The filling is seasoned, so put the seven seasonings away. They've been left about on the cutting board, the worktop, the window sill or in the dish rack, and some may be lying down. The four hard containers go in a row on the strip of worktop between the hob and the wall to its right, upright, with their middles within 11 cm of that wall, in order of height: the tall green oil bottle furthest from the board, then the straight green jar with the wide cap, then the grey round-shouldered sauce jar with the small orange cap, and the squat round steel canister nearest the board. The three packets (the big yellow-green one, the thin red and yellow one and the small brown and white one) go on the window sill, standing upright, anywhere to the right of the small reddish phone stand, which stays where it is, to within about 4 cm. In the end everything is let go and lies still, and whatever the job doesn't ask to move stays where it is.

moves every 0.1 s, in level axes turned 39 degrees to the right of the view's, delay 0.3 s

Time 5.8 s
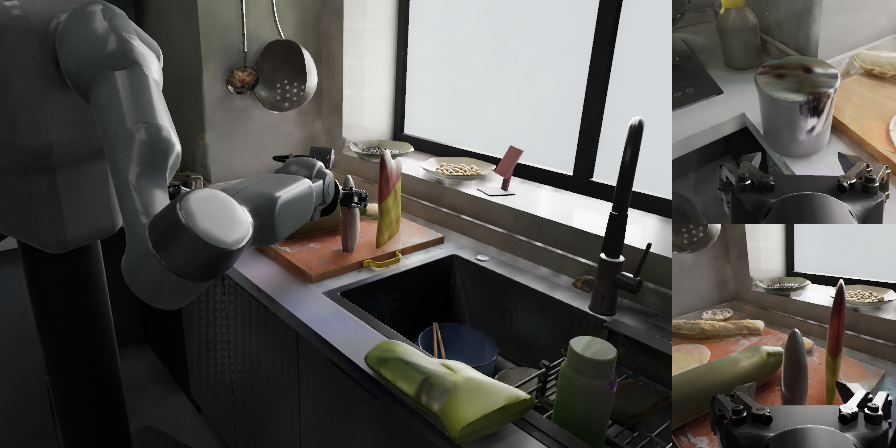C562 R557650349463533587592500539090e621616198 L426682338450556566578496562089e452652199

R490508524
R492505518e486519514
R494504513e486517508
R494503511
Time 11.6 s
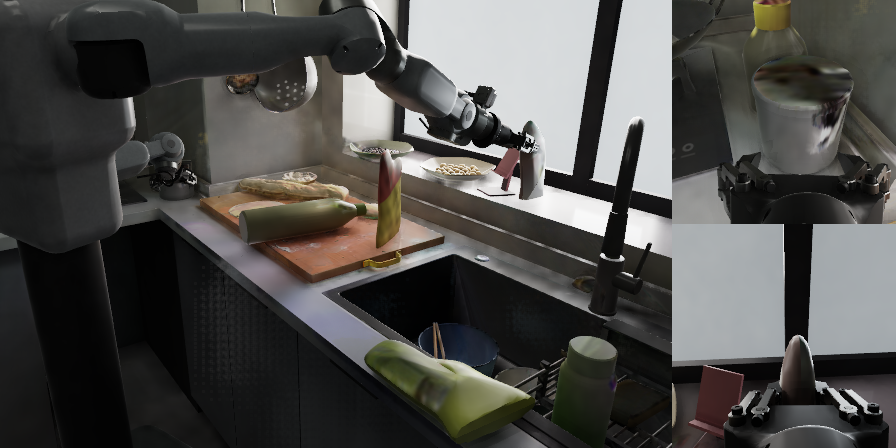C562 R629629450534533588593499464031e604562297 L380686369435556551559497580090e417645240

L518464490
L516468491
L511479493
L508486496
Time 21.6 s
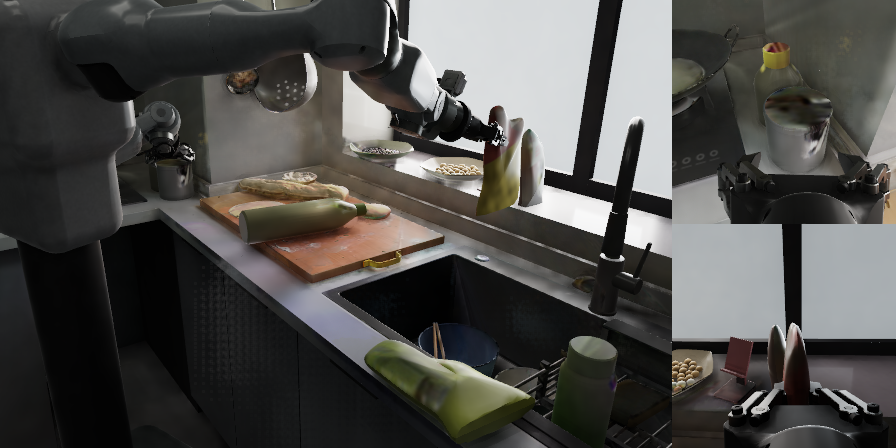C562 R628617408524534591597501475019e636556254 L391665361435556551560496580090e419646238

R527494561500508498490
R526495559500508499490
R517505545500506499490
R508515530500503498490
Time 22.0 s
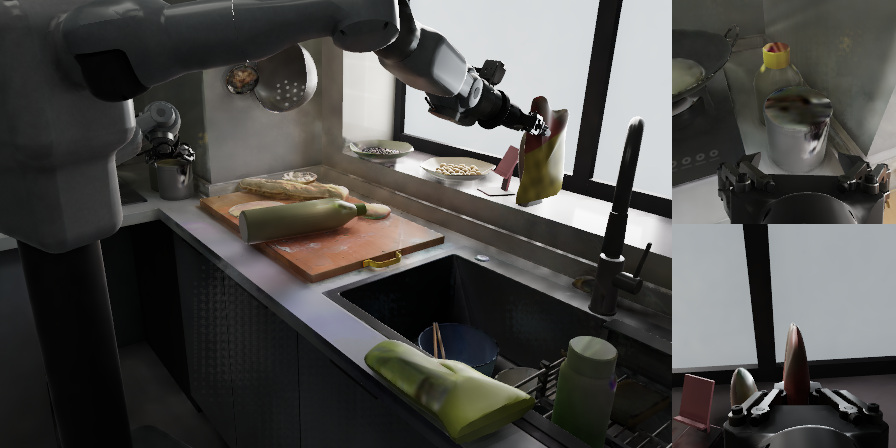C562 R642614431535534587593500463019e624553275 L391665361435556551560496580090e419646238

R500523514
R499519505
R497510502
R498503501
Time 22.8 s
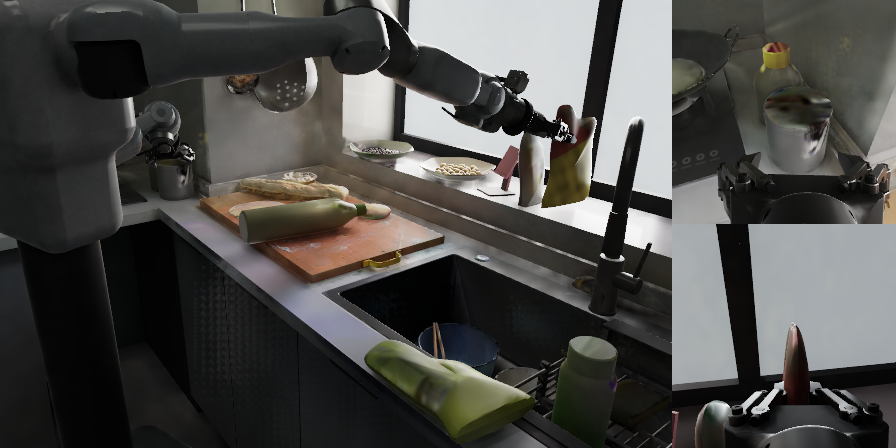C562 R650620447542533584590499456019e609562293 L391665361435556551560496580090e419646238

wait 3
R499504500
R499509500
R499514500
R500515500
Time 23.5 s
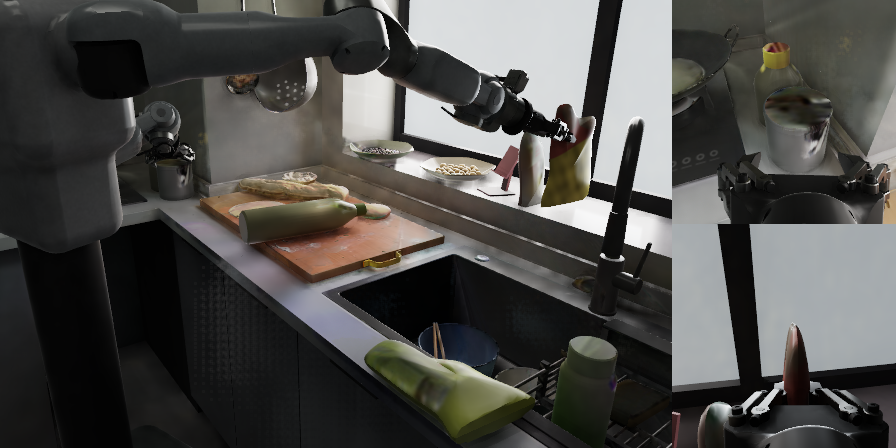C562 R650620447542533585590499456019e609562293 L391665361435556551560496580090e419646238

R500512500
R500510500
R500505500
R500502500
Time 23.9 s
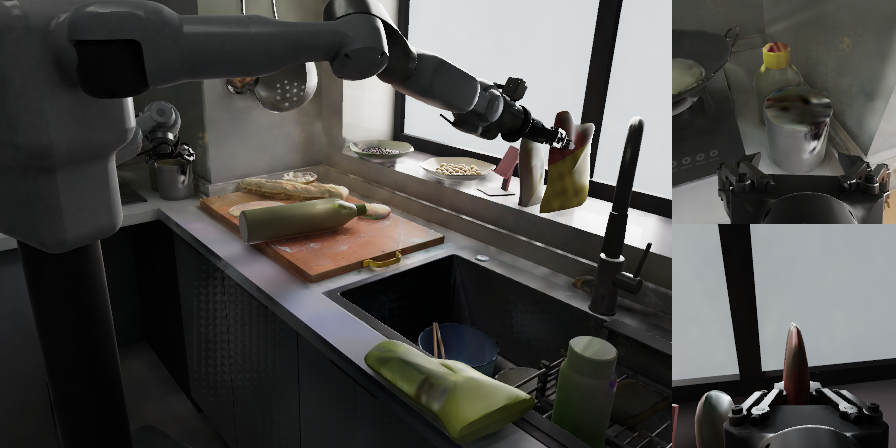C562 R650624447542533585590499456019e608564294 L391665361435556551560496580090e419646238

R500500500500500500526
R500500500500500500526
R500501500500500500522
R500501500500500500507
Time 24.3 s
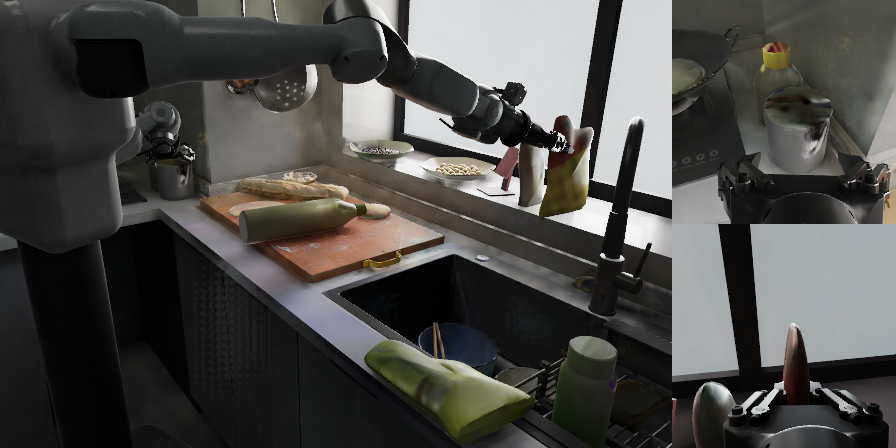C562 R650626447542533585590499456020e607566295 L391665361435556551560496580090e419646238

hold
hold
hold
hold
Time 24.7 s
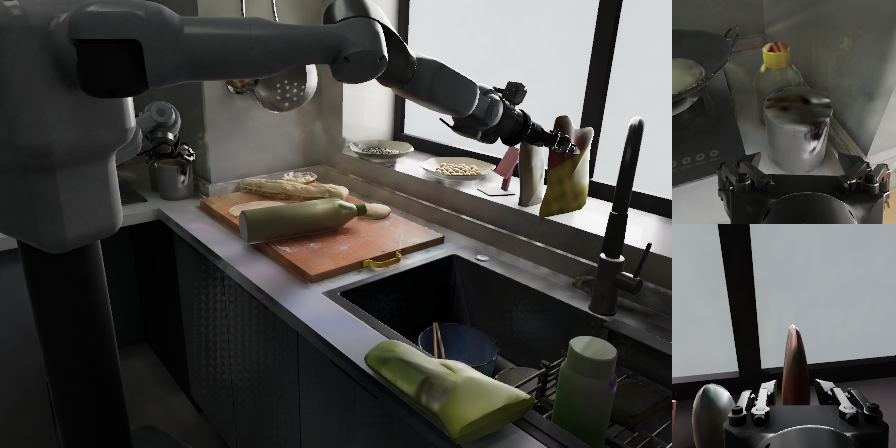C562 R650626447542533585590499456044e608565294 L391665361435556551560496580090e419646238

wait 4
R498498495
R496496491
R494491480
R493486472
R488482462
R485479456
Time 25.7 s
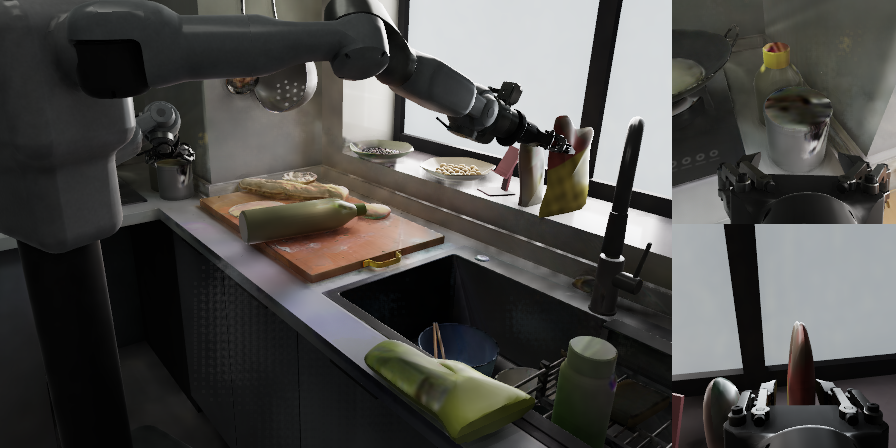C562 R647625445542533585590499456044e610563292 L391665361435556551560496580090e419646238

R477485457499500502500
R471491462497500503500
R456506473494500504500
R446516481492500505500
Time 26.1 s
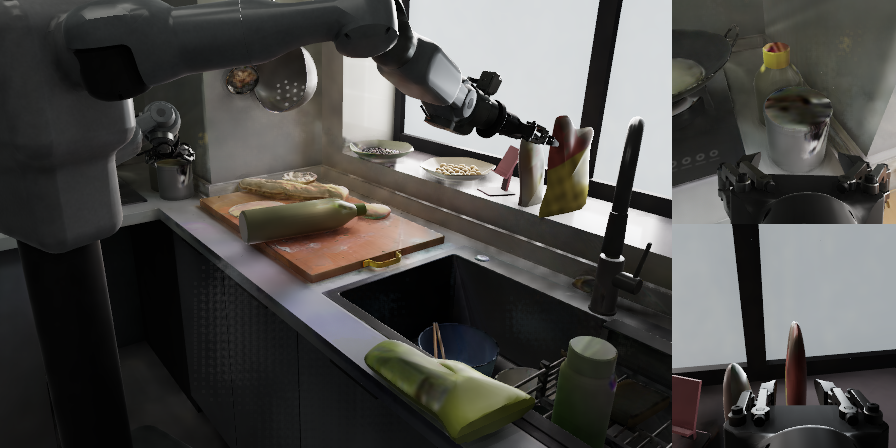C562 R641619431542533584590498456044e621554281 L391665361435556551560496580090e419646238

R437523486490499505506
R435521489490499504506
R435522489490499504507e485502519
R435524488490499505500e483504520
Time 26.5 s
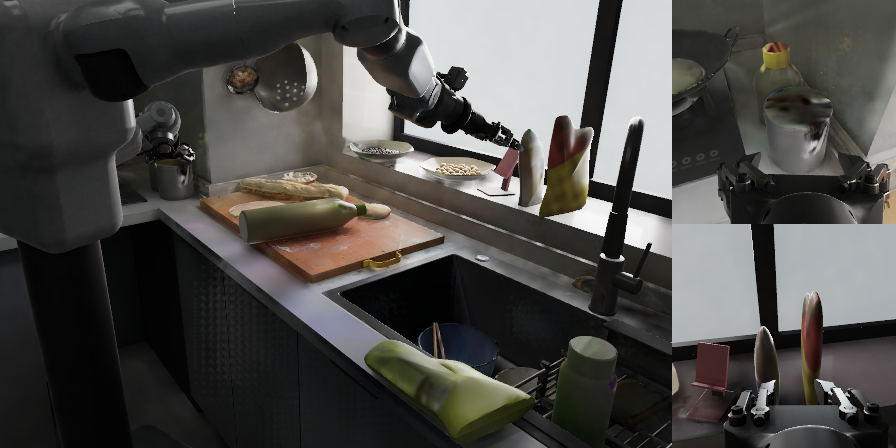C562 R625624420541544580589499454045e623551276 L391665361435556551560496580090e419646238

R436526487490499505500
R436525487490499504500
R435525487490499504505
R435525487489499505505
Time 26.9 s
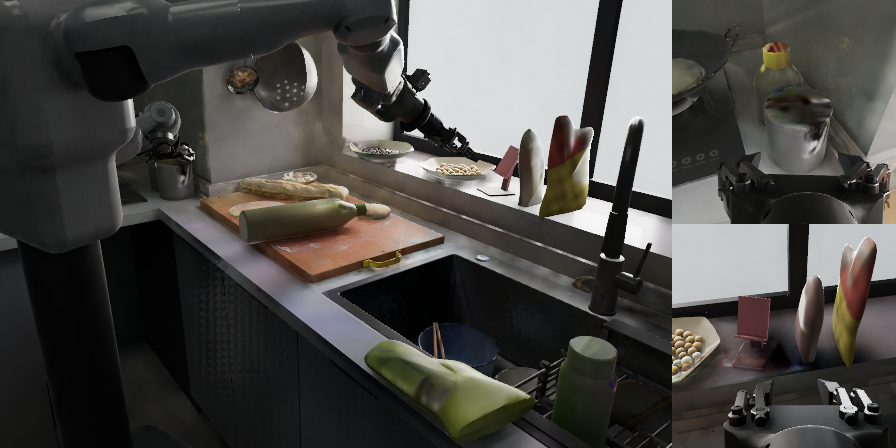C562 R601633415539557572588499453052e617551284 L391665361435556551560496580090e419646238

R436524487489499505506
R438523488490499504500
R437524488490499504505e471520522
R438525487490499504500e471526521
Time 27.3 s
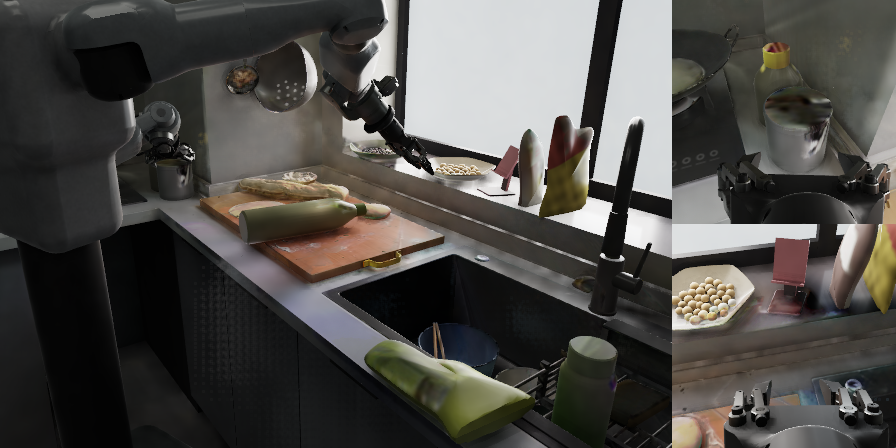C562 R576644409534570562588499453057e607552293 L391665361435556551560496580090e419646238

R437527486490500506500
R438527486490500505500
R445521489492500504500e469528515
R453518490493499503500e474531511
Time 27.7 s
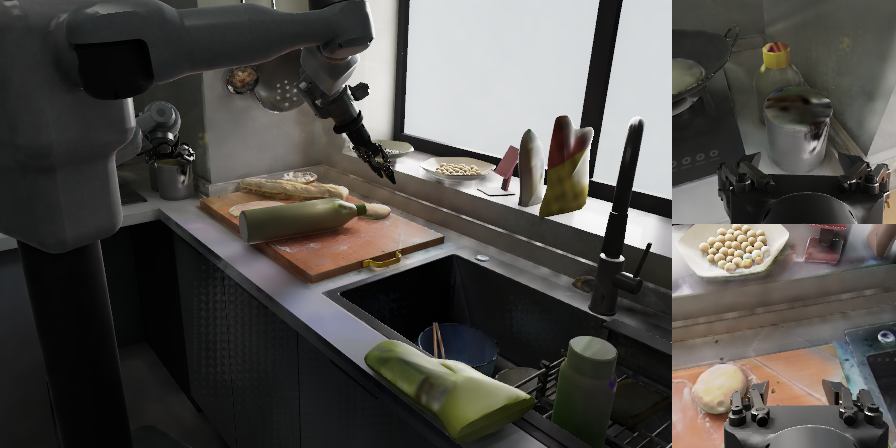C562 R553654404529581551588498453062e595558302 L391665361435556551560496580090e419646238

R468515492494500503505
R480510495496500502505
R491503499
R497501499e499509500
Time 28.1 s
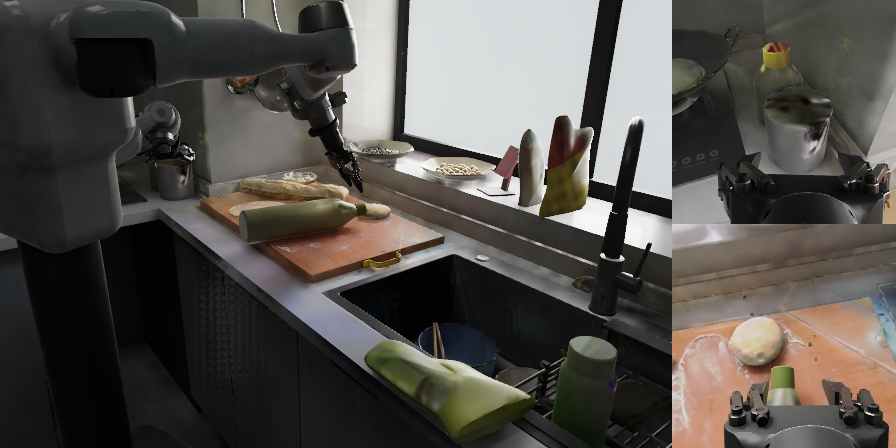C562 R533662399525587542588497453063e584567307 L391665361435556551560496580090e419646238

Re501508499
hold
R503501500
R503500501
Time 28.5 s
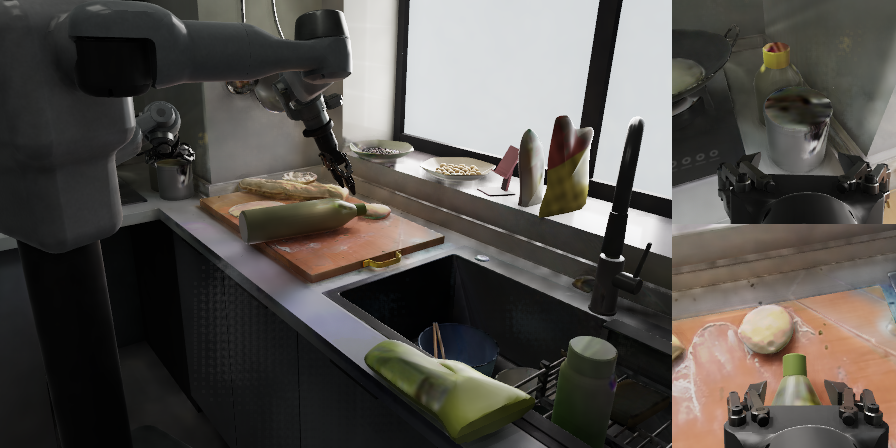C562 R529664398524589540588497453067e581570308 L391665361435556551560496580090e419646238

R503500500
R502500500
R501500501
hold
hold
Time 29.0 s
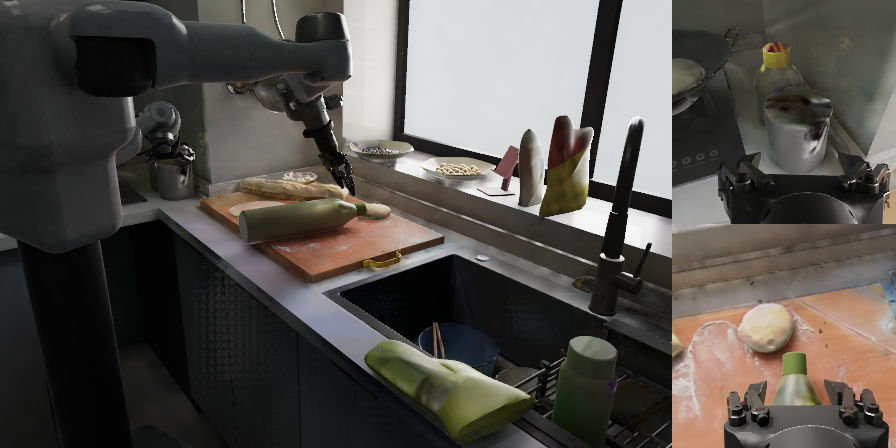C562 R529664398524589540588497453067e582571308 L391665361435556551560496580090e419646238

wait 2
R500504502
R501509504
R503519507
R505526509e494523500
R506531510e492528499
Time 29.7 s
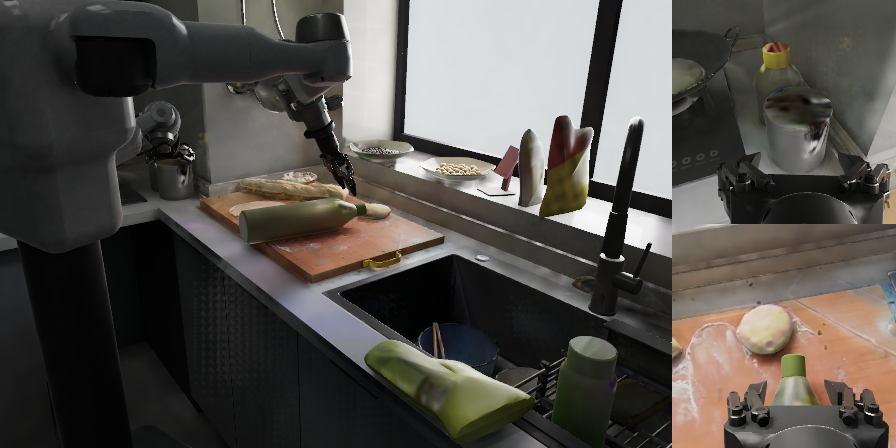C562 R530665399524589540588497453067e581572308 L391665361435556551560496580090e419646238

R503533509
R502525507
R501517505
R501512505
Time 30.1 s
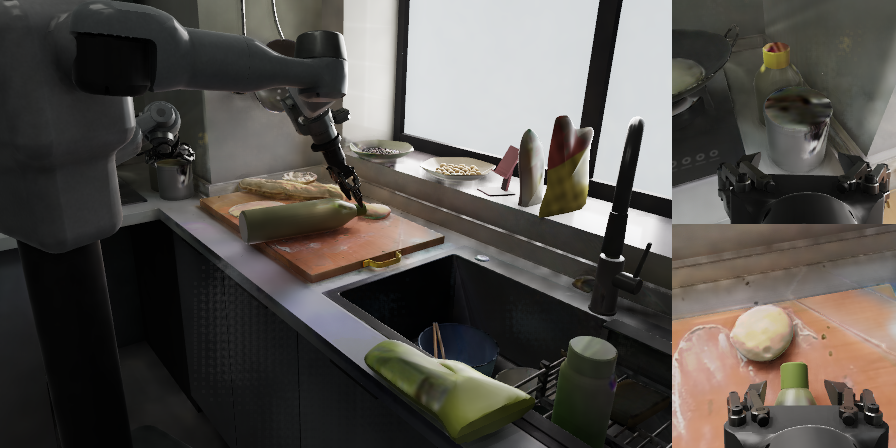C562 R532675403524588540588497453067e579579308 L391665361435556551560496580090e419646238

R501510503e497512499
R501506501500499499460e499510498
R498503499500500500460
R498500500500500501460
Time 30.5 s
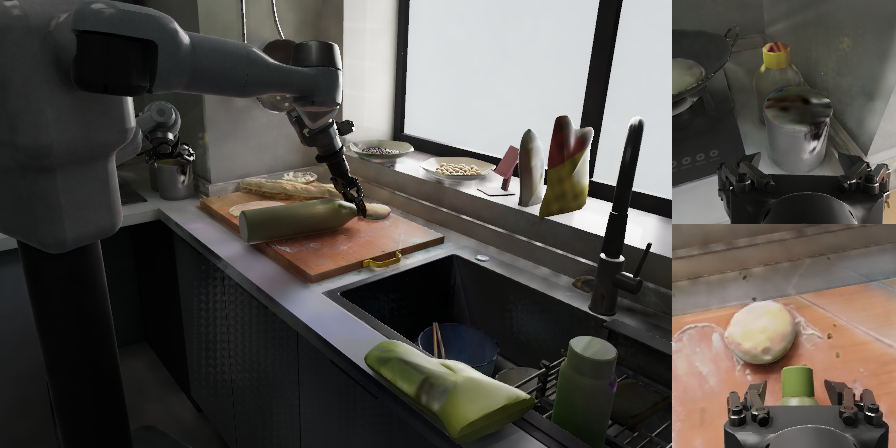C562 R533681406524588540588497453067e576583308 L391665361435556551560496580090e419646238

R498499501500500501463
R498500500500500501467
R498500500500500500467
R498500500500500500467
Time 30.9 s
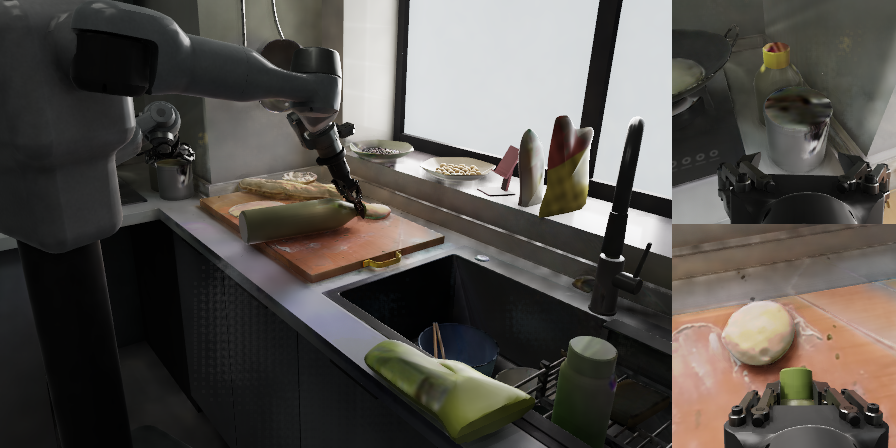C562 R533682406524588540589497454034e576585308 L391665361435556551560496580090e419646238

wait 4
R499495500
R500490501
R501480502
R503471505
R505460508
R507451511503500500490
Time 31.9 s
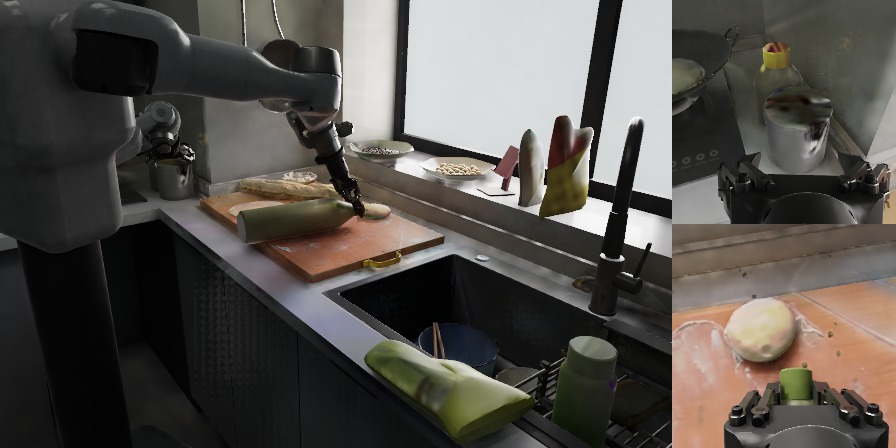C562 R532681405524589539589496454034e576584308 L391665361435556551560496580090e419646238

R507445512503501499490
R508444512503501499490
R506444512503500500490e507480500
R507443511503500500490
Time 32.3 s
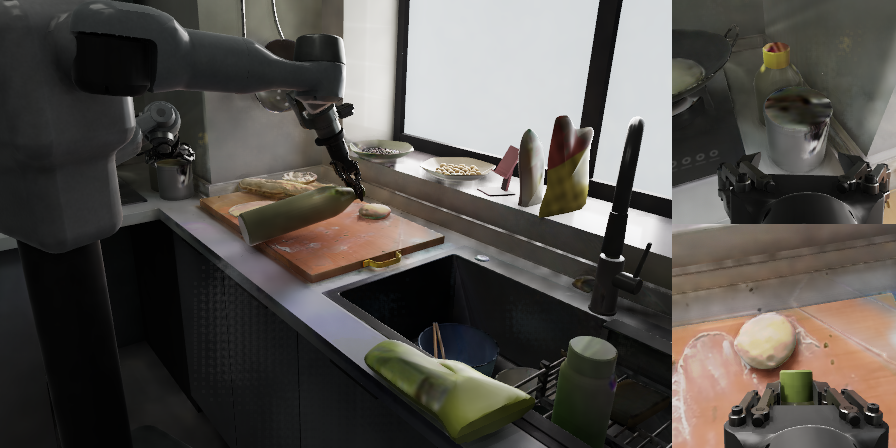C562 R533668406524589539589496454034e579578308 L391665361435556551560496580090e419646238

R508444511504501500490
R506444511504501499490
R505445510503500499490
R505445509503500499490
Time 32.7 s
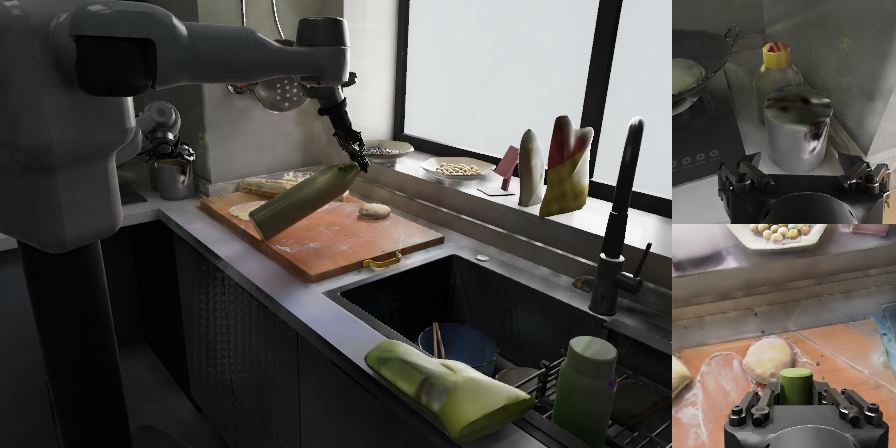C562 R534649408525588541589496454034e580571308 L391665361435556551560496580090e419646238

R500449504505500499490
R496454499507498498490
R489465488510496496490
R488471481513495495490
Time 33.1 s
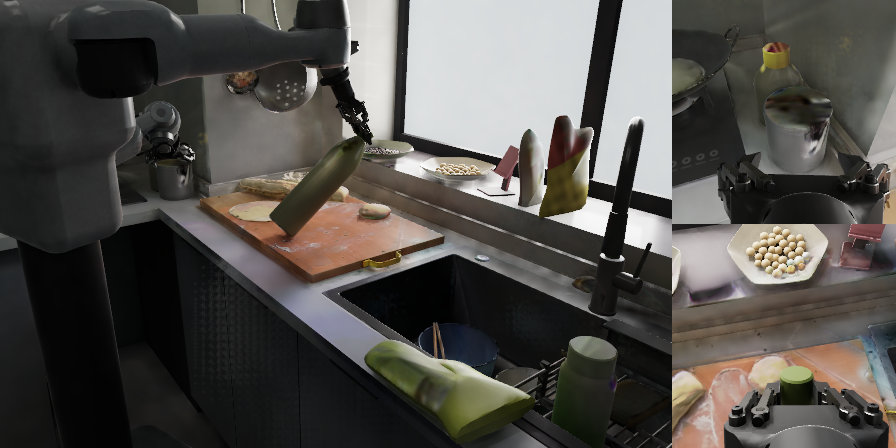C562 R535631410526586543589496454034e581563308 L391665361435556551560496580090e419646238

R485479475513492495490e521478489
R485482473513491495490e519474489
R487484471513491494490
R488486469513490495490
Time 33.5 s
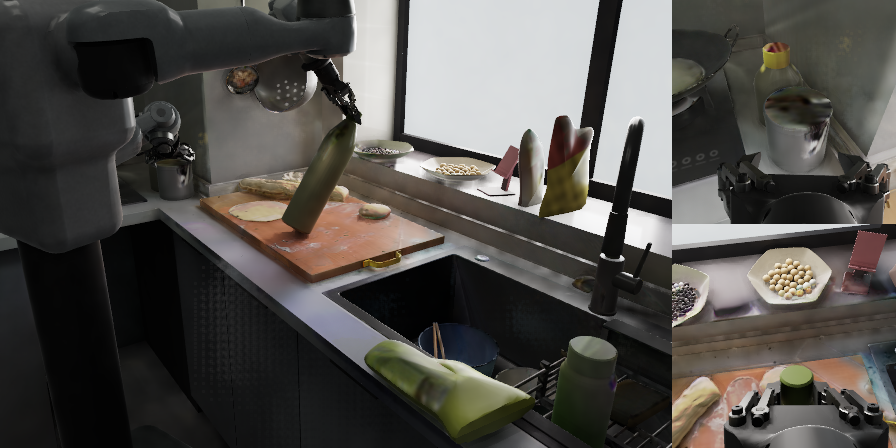C562 R529618404527578556591498459034e586558306 L391665361435556551560496580090e419646238

R491490470512490496490e516478488
R493493470511491496490e513474487
R496495472511491496490
R498497473510492496490
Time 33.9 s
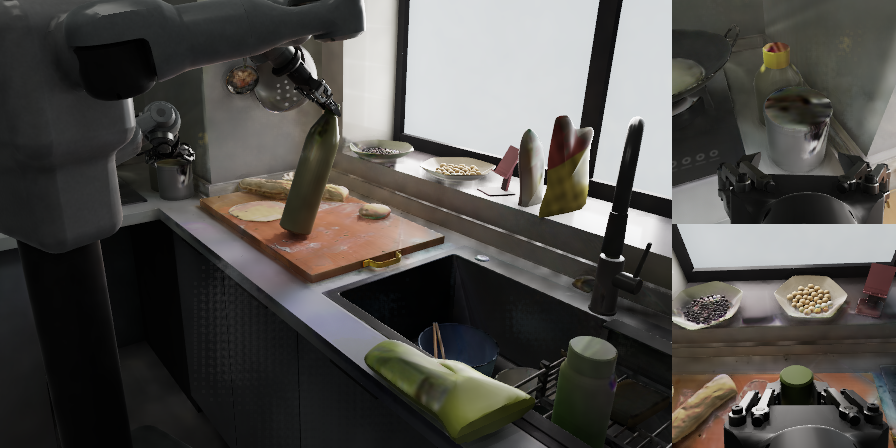C562 R521612392522565573596500471033e592552302 L391665361435556551560496580090e419646238

R501499474508493497490e510484489
R502501475508492498490e508480489
R504502478507493498490
R505503480506495498490
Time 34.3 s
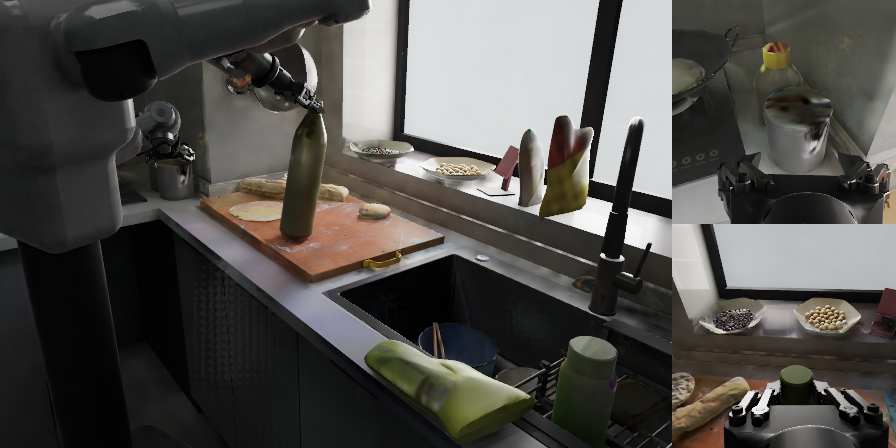C562 R516609381515552584599500483033e596545299 L391665361435556551560496580090e419646238

R506504485504496498490
R506505488503497498490e500485494
R507505493e497485496
R506505497
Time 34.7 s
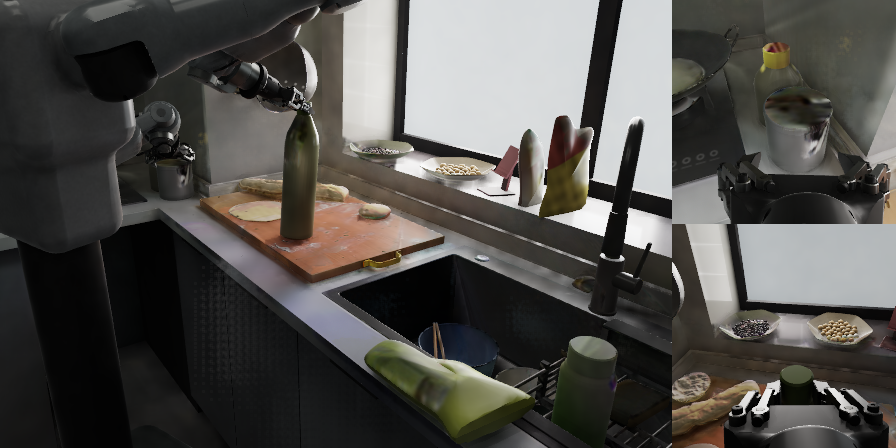C562 R515608372506543590600500493033e599540296 L391665361435556551560496580090e419646238

R506505499
R506505499
R506505499
R506505499
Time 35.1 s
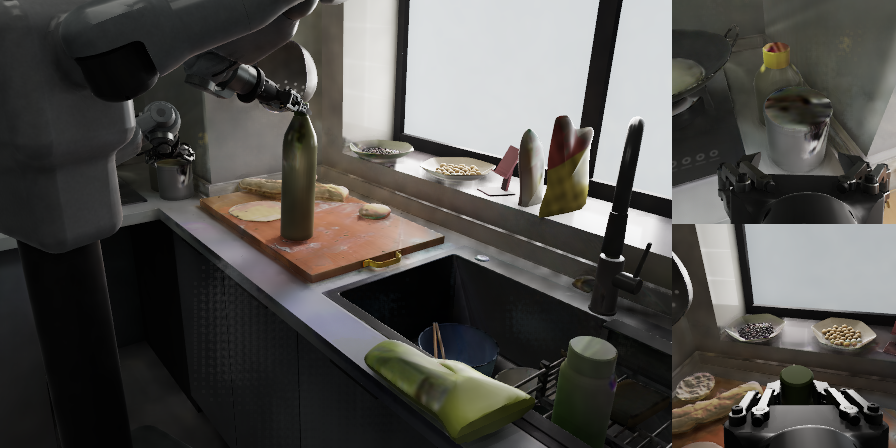C562 R515608370504540592600500495033e598537295 L391665361435556551560496580090e419646238

R506505499
R505504499
R505504499
R504504499
R504504499
R504504499
R504504499
R504504499
R504504499
R504504499
R504504499
R502504496500501499490
R500504493501501498490
R497505490502500497490
R495505489502500497490e477484505
R495505490502500497490e476481504
R495504490502499497490
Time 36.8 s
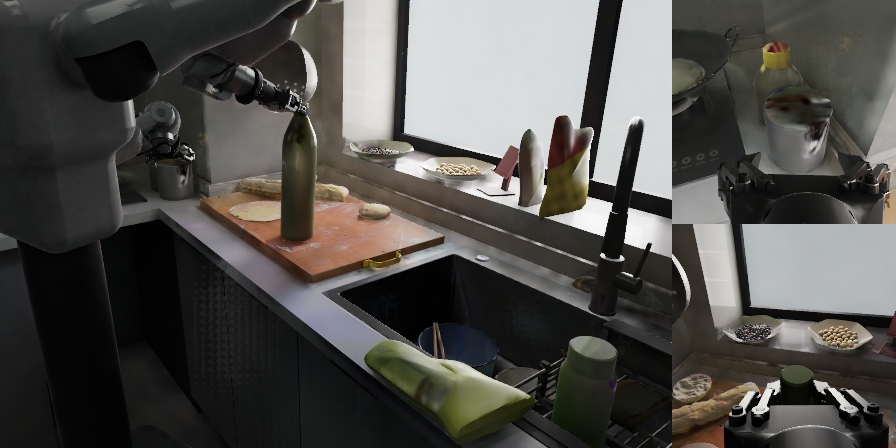C562 R515608369506538592600499494033e596536295 L391665361435556551560496580090e419646238

R498505493
R500505496
R501504498499500499532e496497500
R501504498499500499532
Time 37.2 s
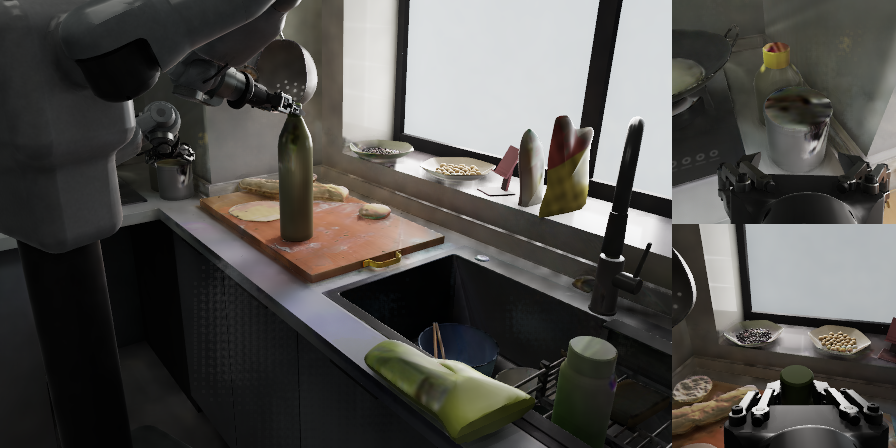C562 R513608366507534594600497494033e589532297 L391665361435556551560496580090e419646238

R500503498500500499527
R496497500501499501510
R497498500
hold
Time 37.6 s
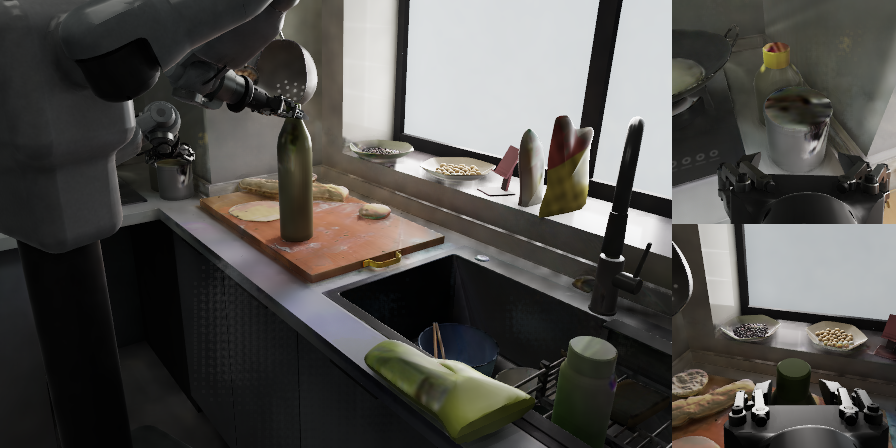C562 R514610365508536593600495493058e588531297 L391665361435556551560496580090e419646238

hold
hold
hold
hold
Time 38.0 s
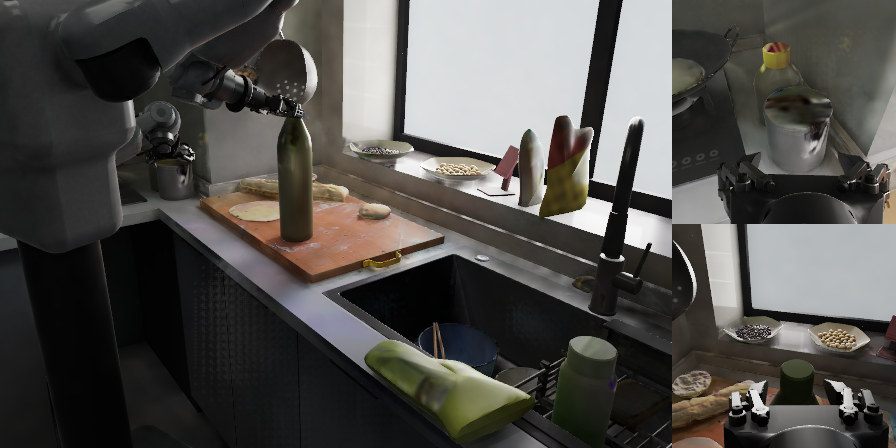C562 R513610365507535593600496494064e588531297 L391665361435556551560496580090e419646238

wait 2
R500496497
R500491494
R499480487
R499472482e498472485
R510474480500500501500e507470478
R521478481500501500500
R544494484499504501500
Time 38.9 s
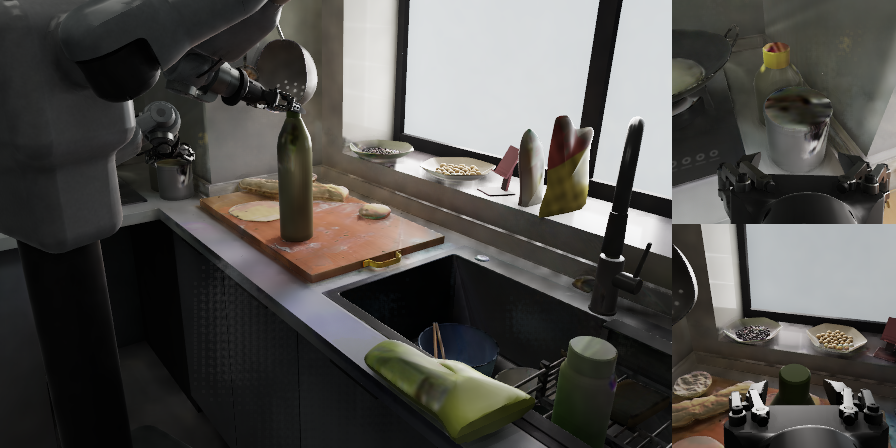C562 R514606361508536593600496493064e590528295 L391665361435556551560496580090e419646238

R557505487498506503500
R566515492496507502500e555509460 L505498500500501500500
R565517499497506502500e554513455 L511495499501503500500e493498497
R566518505498506501500 L525489498503509500500e490499489
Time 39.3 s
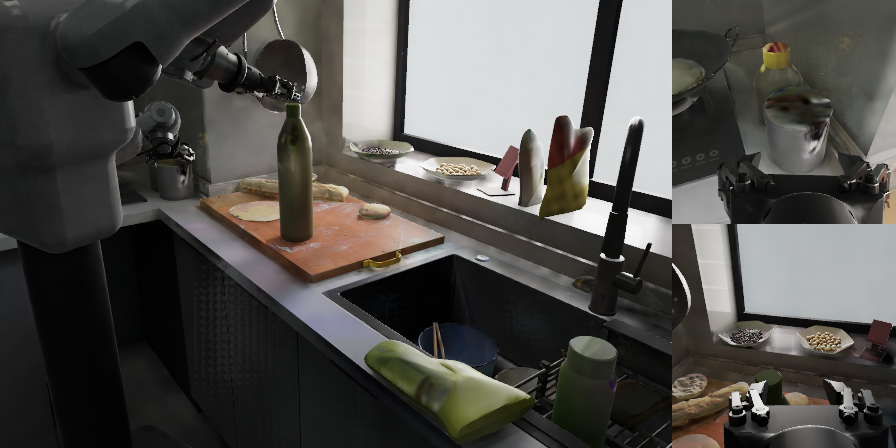C562 R524600354509537592600497491064e599522285 L391665361435556551560496580090e419646238

R567522507497507501500 L534483497504513501500
R567523508497507502500 L548477496505518501500
R567522509497508502500 L555473495506521501500
R566522508497508502500 L558472493506522501494
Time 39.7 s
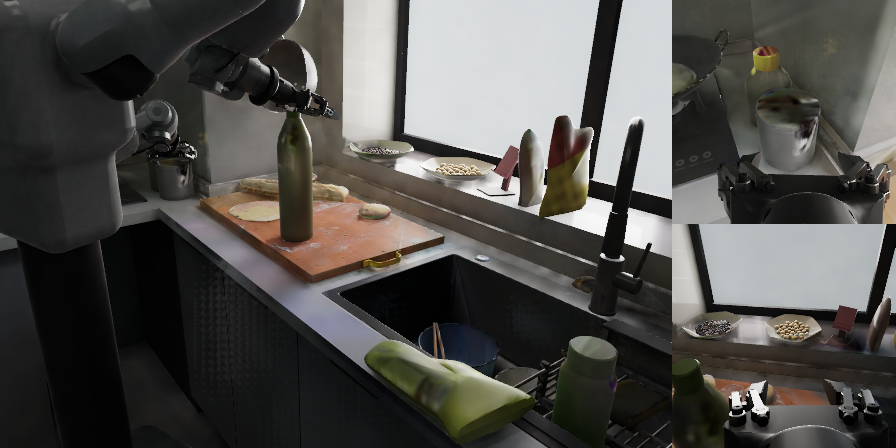C562 R548607354514541590599498486064e619528268 L398662361439555558566494575090e416646235

R565521507498507502500 L560471493506522501494e473488489
R564522503498507502500 L560471493506522500493e468484495
R562522500498507503500 L559470494506522501500
R556519498499506505500e490654423 L559469494506522501495
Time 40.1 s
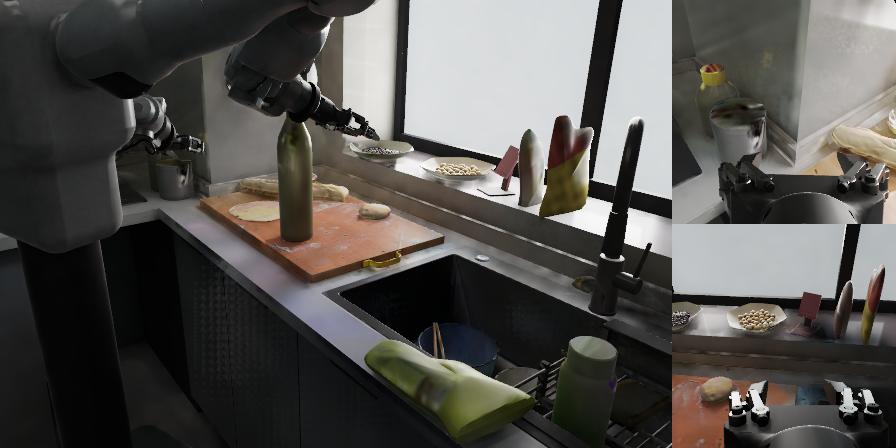C562 R573615358520545587598497479064e634541249 L420651360458548577585490552087e411645228

R572512494499507497500e484669413 L559469494506522501500e472480508
R575513488498504493500e492727390 L558469494507522501500e470477514
R568520481496500495500e510779356 L558469494507522501500
R569523473498499502506e520801326 L558471493506522501495
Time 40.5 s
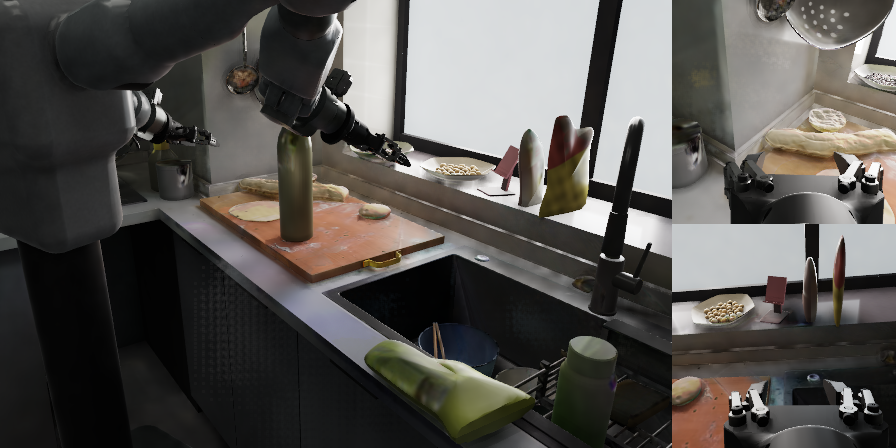C562 R594624358525548584595505469064e636539239 L446639357484542590597488523080e401639227

R582527466499500504506e518801307 L557470493506522501495e483480523
R598531454499500505507e512798289 L557470494507521501494e483477528
R619538441498502505500e507794273 L557470494507521501500
R638545427497504506505e502788258 L557471493506522501500
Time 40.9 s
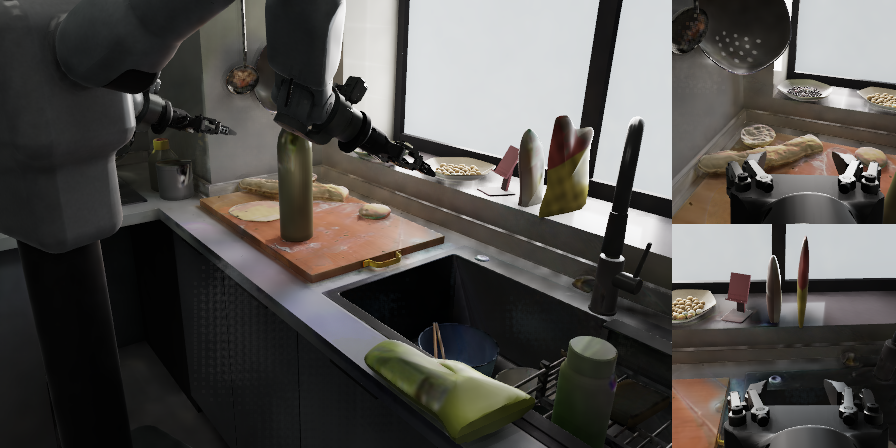C562 R606627357534549580593495463067e627523246 L471627354514534593599488490076e392632233

R657552412497505506500e497782244 L555471494506521501500e496481533
R677559397496507507505e492775232 L548475496506518501500e496479533
R676559398496507507500e494770232 L524488498503509501500
R676559398496507507500e496766233 L504497501
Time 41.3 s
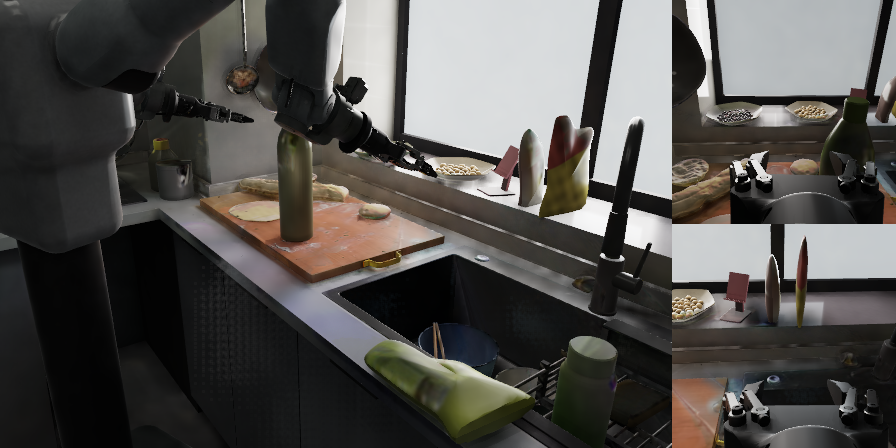C562 R606627357535549580593495463074e627523246 L496615350542526587591492459072e388625243

R676559398496507507500e498762233 Le491484508
R676559398496507507500e499758234 Le488479510
R676559398496507507500e500755234
R676559398496507507500e501752234
